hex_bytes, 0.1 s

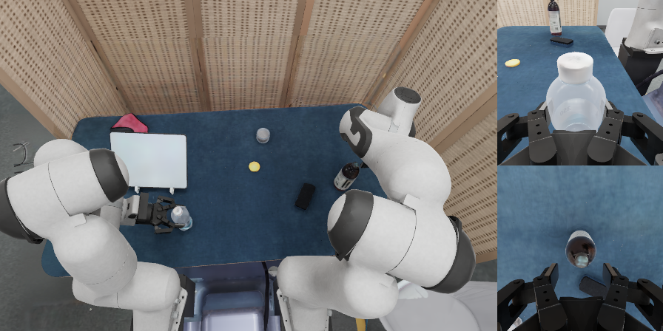R 421 912 512, -1 100 -1, 6 -1 -100, 56. L -222 1049 332, 91 42 6, 6 0 -100, 56. Camera 1149, 2 89 46, 100 -2 0

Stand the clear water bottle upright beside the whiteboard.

7FF7FF83D800800800565800800800800800800000
